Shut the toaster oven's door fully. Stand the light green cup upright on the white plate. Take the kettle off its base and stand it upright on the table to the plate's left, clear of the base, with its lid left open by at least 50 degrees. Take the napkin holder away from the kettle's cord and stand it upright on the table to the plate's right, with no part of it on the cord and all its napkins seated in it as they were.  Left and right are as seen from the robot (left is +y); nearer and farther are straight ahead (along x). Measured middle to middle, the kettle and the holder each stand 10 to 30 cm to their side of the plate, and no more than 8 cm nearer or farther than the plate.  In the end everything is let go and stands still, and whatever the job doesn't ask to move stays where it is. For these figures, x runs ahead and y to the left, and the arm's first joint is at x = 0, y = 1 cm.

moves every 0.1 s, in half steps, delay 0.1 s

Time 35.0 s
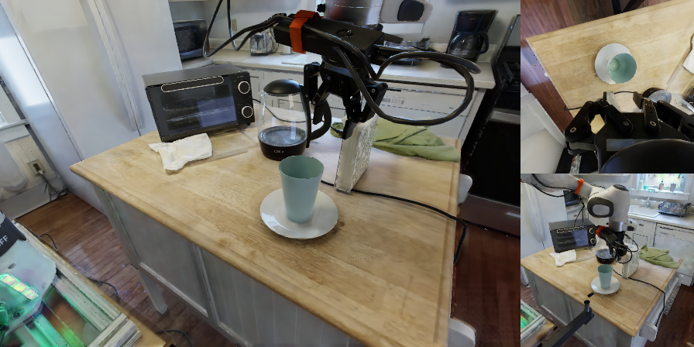C534 R529546361496599514435487575067e416450341

R561506559491486491508
R554510548492488494500
R558512553495488493500
R563510556496486491500
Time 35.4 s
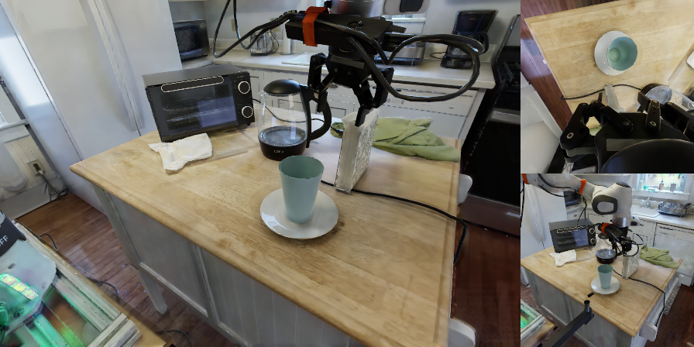C534 R535545370499599512430491571080e420453345

R570506564498486490500
R560504554499488493500
R561506557499488493500
R558506553499488493500
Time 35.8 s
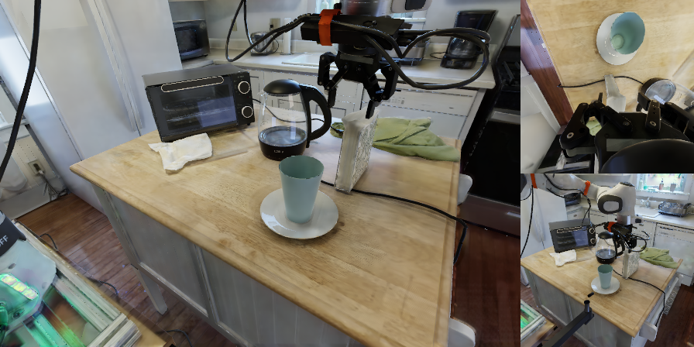C534 R543546378503599511425495566079e425458348

R558504553499488493500
R551504549499490493500
R545506544499490493500
R533506531500494496500
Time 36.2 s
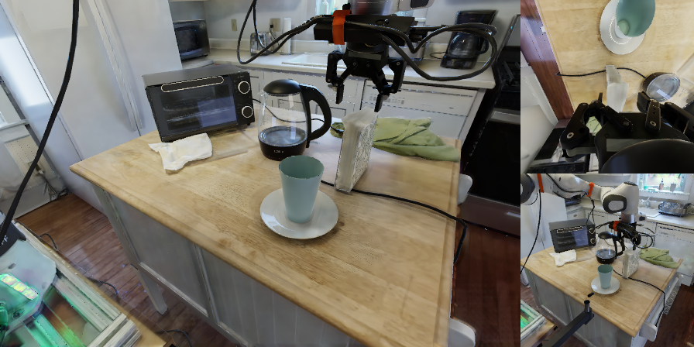C534 R549545385506599511422497562079e429463351

R528506524499494497500
R525504522
R523504521499496497500
R522504523
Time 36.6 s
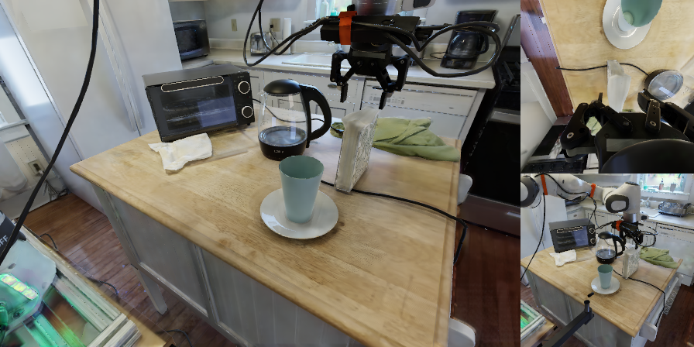C534 R553546388507599511420499560079e432467352

R520504522499496497500
R520504522501496498500
R518506521501496498500
R517506516
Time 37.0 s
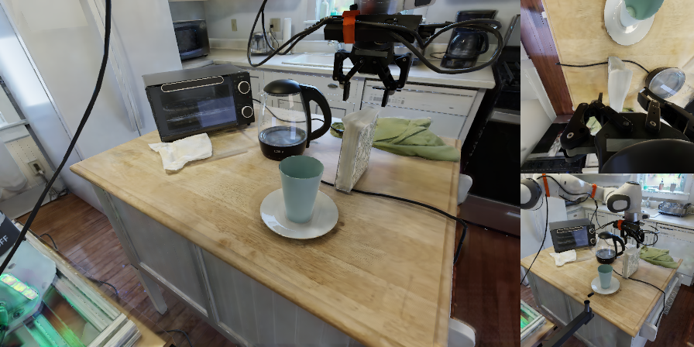C534 R554545391508599511419499559079e433469353

R512506511
R509506509
R505504507
R504504509
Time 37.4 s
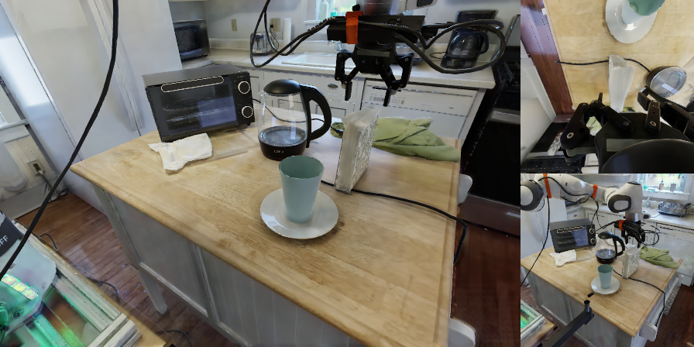C534 R556546392508599512419500558079e435471353

R503504508
R503504506
R503504504
hold
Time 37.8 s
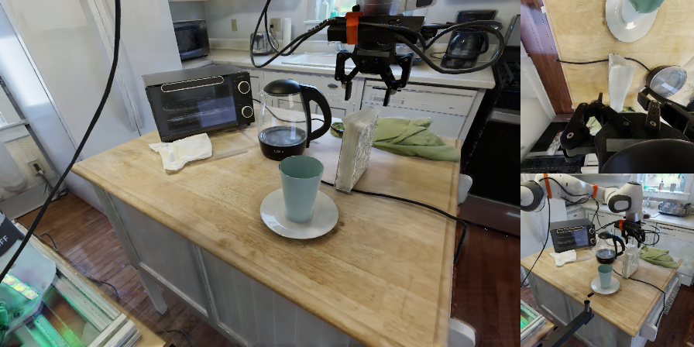C534 R556546392508599512419500558079e435471354

hold
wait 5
R502518505
R504534509501502498500
R506550510
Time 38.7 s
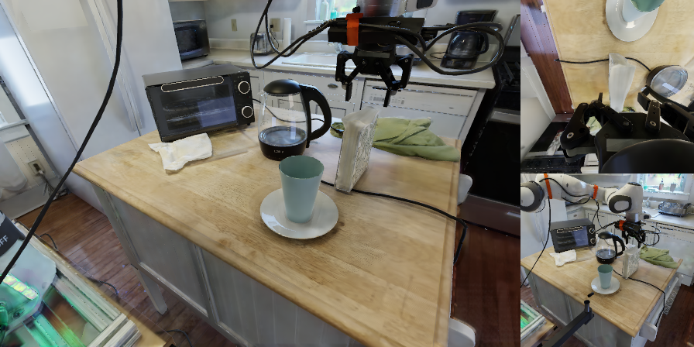C534 R556547393508599512419499558079e436472354

R507558508
R509556505
R508548502
R506534501
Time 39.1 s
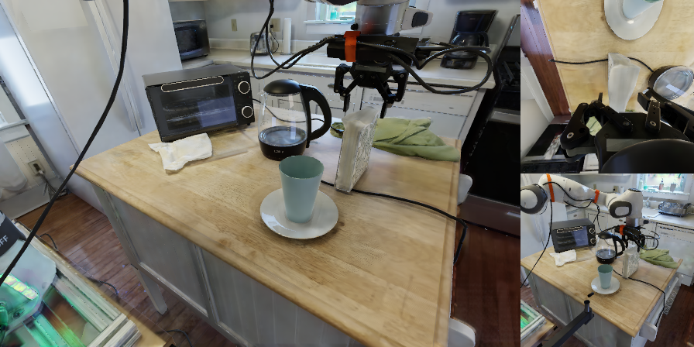C534 R557553394507599512419499558079e437474355

R504524500
R504520502
R502520501
R502524501
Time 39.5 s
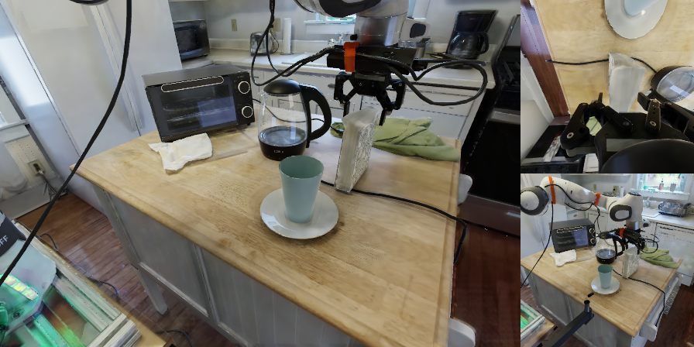C534 R557558394507599511419499558079e437476355

R503526499
R503522499
R503516499
R502510501
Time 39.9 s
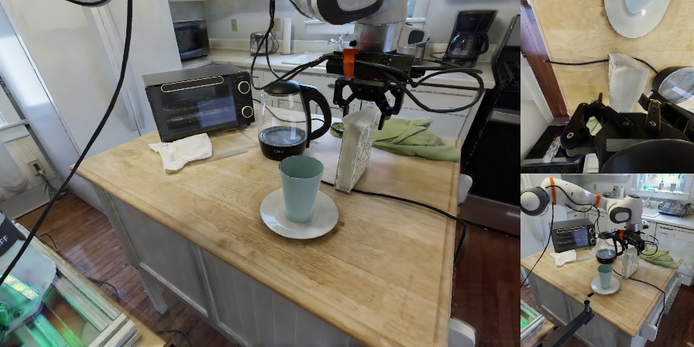C534 R557560394507599511419499558079e438476356

R502506501
hold
hold
R494496499
